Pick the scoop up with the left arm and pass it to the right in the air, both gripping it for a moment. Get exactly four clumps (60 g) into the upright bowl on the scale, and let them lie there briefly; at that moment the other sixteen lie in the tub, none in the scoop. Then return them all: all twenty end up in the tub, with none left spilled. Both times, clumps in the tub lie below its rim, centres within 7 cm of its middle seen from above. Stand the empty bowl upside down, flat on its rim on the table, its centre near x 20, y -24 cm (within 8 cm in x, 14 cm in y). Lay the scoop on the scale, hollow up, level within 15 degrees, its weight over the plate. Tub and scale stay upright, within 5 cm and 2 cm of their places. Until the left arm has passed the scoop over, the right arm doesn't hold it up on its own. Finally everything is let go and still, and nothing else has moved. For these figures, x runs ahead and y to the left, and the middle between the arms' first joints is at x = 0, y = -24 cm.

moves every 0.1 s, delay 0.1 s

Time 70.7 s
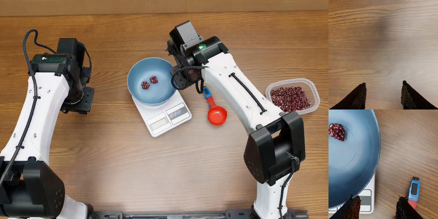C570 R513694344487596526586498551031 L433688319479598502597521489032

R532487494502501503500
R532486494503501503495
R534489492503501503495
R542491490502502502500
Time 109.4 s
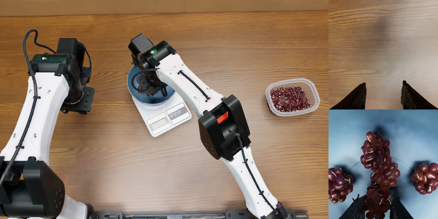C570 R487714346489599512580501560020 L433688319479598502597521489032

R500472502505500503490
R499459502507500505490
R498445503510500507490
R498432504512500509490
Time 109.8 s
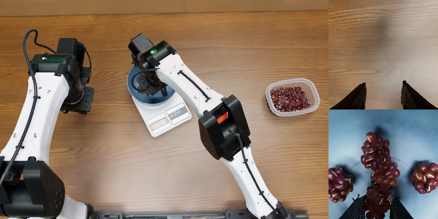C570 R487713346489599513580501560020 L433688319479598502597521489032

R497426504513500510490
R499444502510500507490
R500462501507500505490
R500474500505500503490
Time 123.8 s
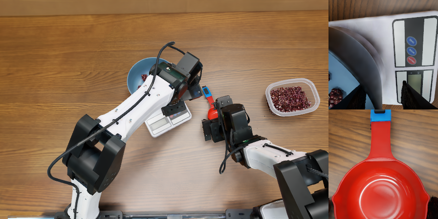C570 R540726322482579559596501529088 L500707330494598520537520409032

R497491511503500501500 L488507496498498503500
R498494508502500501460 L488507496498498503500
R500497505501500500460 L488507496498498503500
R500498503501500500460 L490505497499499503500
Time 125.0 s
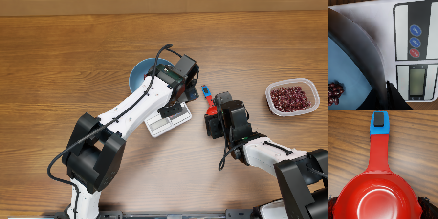C570 R539723325481577561596501529064 L496710329490598518537520409004

L502498500
L501498500
L501498500
L501498500
L501498500
R500490501 L502490501501500498497
R500481501 L502482501502500496497
R499473502 L503474501503500494497
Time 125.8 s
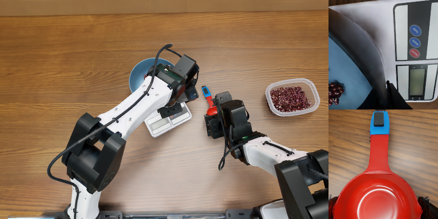C570 R540723325481578560596501529064 L496710329490598518537520409004

R498468505504500501490 L503467502504500493497
R498477505504500501490 L503470504505500494497
R499487503 L502476506505500496497
R500496501 L502482506504500498497
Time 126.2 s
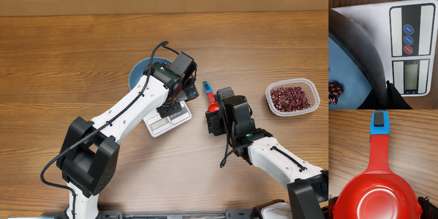C570 R539715325481577561596500529064 L497706328496598517539517409004

R500498501 L501485506504500498497
R500497501 L501484506505500498497
R500497501 L502484507505500498497
R501497501 L502485506504500499497
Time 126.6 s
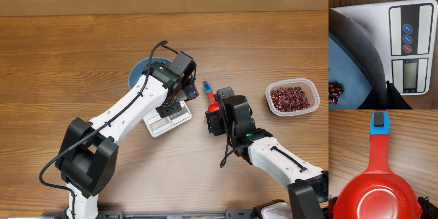C570 R539715325481577561596500529064 L497705328496599517539517409004

R501498501 L502489506504500499497
L500494503
L498498501
hold
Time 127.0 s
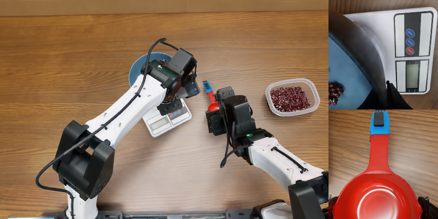C570 R539715325481577561596500529064 L498701329498598520539519410004

L498502500
L499502500
hold
hold
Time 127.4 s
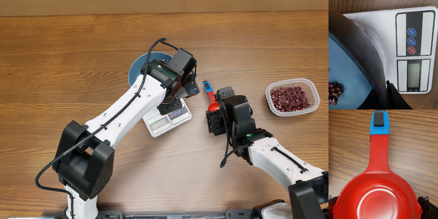C570 R540715325481577561596500529064 L497701330498598521539520410004

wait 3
L499502499
R512494495501505500490 L499502499
R524489489502510500490 L500502499
R534487483502513499490 L499502499
R540494477500516498490 L499502499
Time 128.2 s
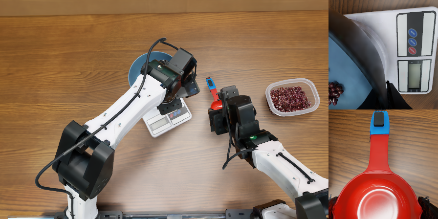C570 R542709325484574566597500525064 L497701330498598521539520410004

R541498476499516498490 L513498497500502498497
R541498477499516498490 L527494496501503495497
R541497477499517498490 L538491496502503492497
R540498477499516498490 L549487497503504489497
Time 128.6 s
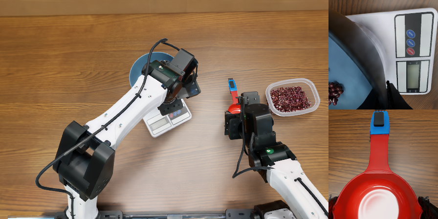C570 R555704319496571570600498508064 L499701329498598521538520410004

R540498477500516498490 L552485498503503487497
R540499477499516498490 L552487498502503488497
R539500477499516498490 L551491497501503488497
R539500478499516498490 L552494497500503489497
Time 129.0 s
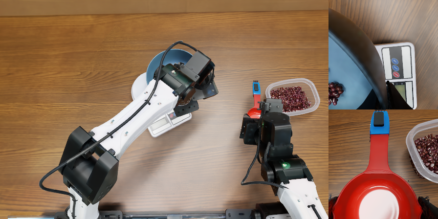C570 R567698313509568573599497490064 L513695328510596527535522409004

R538501477499516498490 L551498495499503489497
R538502477498516498490 L551500494499503490497
R538503477498515499490 L551499494499503489497
R537503478498515499490 L552499495499503488497
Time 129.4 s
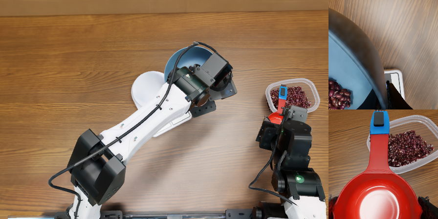C570 R580693307524565572596497472064 L526691327521593530534522408004

R535502479498514499490 L552499495499503487497
R533502479498512499490 L552501494499504487497
R533501480499512500490 L552502492499504486497
R532500482499511500490 L552502491498505486497
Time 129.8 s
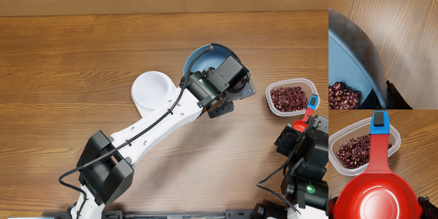C570 R594690300540562567587496452064 L540688327534588533534521408004

R530500483499510501490 L552502490498505487497
R530498484500510501490 L552502491498505487497
R531495485501510500490 L553502491498505487497
R532493487502510500490 L553502490498505487497
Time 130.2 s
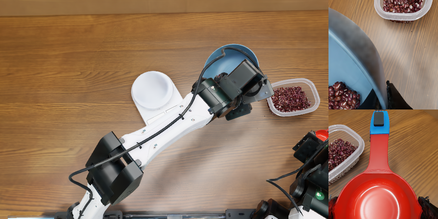C570 R606688293553560560577496436064 L554687325548581533533519407004

R533492488502510500490 L553502490498506486497
R532493488502510500490 L552502489498506486497
R533493488502510500490 L552503489498506486497
R533493488503510500490 L552505489498506486497
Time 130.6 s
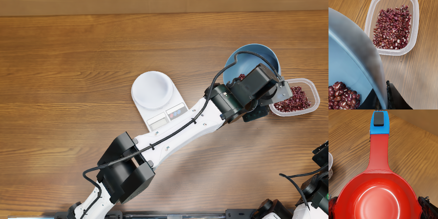C570 R618685287564557552564497424064 L568685324560572534531517407004

R534493488503511500490 L553506488498507486497
R534494487502511501490 L552508487497507486497
R522496493501506501490 L552508487497508485497
R511499499 L552508487497508485497
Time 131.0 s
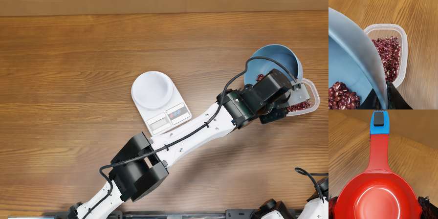C570 R630683281572555543552498414064 L583684323572561533530515406004

R502501503 L538508488496507490497
R501501503 L535508487496507491497
R501501503 L535505489497506491497
R501501503 L536504490498506490497
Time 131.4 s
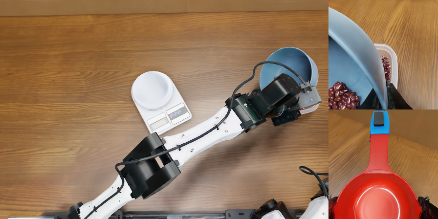C570 R631683280573555541550499414064 L592685322579554529528511405004

R501501503 L528507488498506493497
R500500503 L525508487498506494497
L524507489498506494497
L524505490498505494497
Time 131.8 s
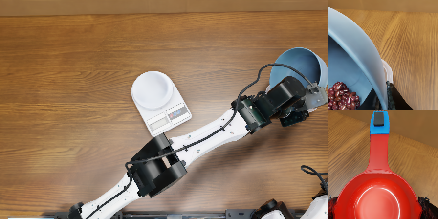C570 R631683281571556543551500414064 L599684321584546528527509404004

L522507489498505495497
L521507489498505495497
L521507488498506495497
L520507489498506495497
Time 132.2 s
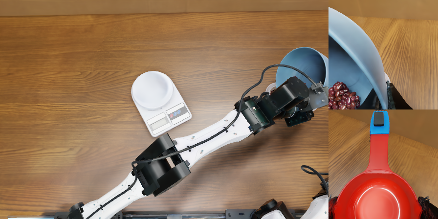C570 R631683281571556543551500414064 L603684321586542528527508404004

L519508489498506496497
L516508489498505497497
L514508489498505498497
L512508488498505498497
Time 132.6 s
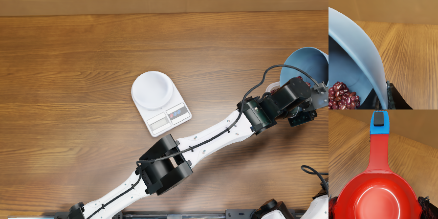C570 R631683281571556543552500414064 L605684321588540527526508404004

L511508489499504498497
L510509489498504499497
L510511489498504500497
L508511490498504500497
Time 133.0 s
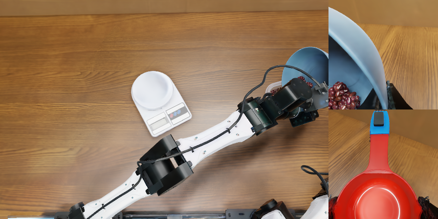C570 R631683281571556543552500414064 L606683320589539526525507403004

L505508493499503500497
L502502497
L500498501
L500498502
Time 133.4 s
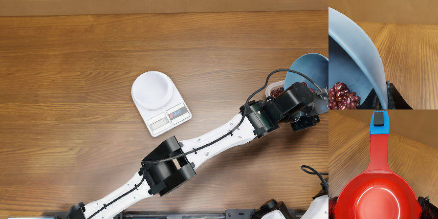C570 R631683281571556543552500414064 L608686318589540522522506403004

L500498502
L500498502
L499498502
L500498502
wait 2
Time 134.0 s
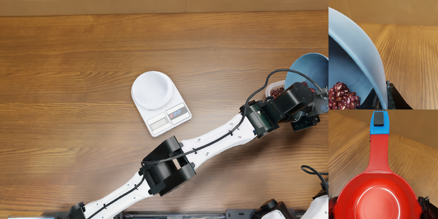C570 R631683281571556543552500414064 L608686318589539522522506403004

hold
hold
hold
L503500501500500494497
L506499502501500488497
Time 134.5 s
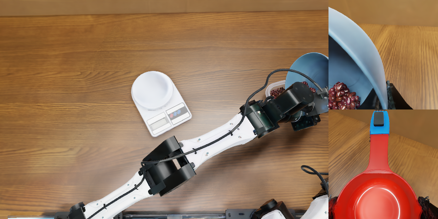C570 R631683281571556543552500414064 L609685318590537523522506403004

L506505500499500486497
L505517498496500488497
L503519497495501488497
L500523497495501488497
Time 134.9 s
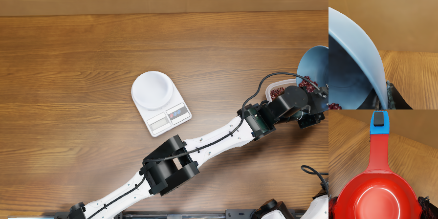C570 R631683281571556543552500414064 L612678319596514525524506403004

L495528497494501488497
L492531497494501489497
L491533496494502489497
L490533498494502489497
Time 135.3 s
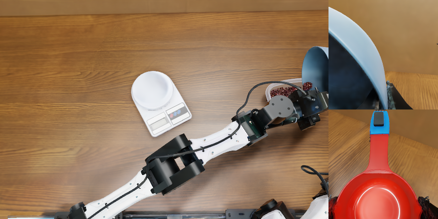C570 R631683281571556543552500414064 L612676318597491524524502403004

L493533499493502496497
L493534501493501496497
L491528501494501492497
L492526502495501495497
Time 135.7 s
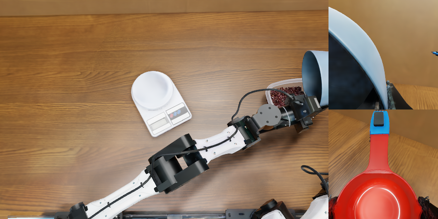C570 R631683281571556543552500414064 L610678317594476523523498403004

L496530504494500501497
L497523504495500503497
L496515504496500502497
L496513504497499502497
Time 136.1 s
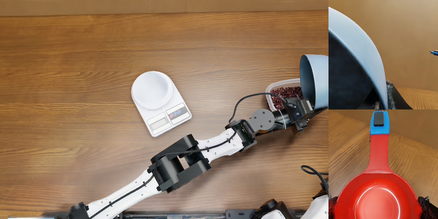C570 R631683281571556543552500414064 L609682317594473522522495403004

L497514504497499502497
L497514504497499503497
L497512504498499503497
L498509503
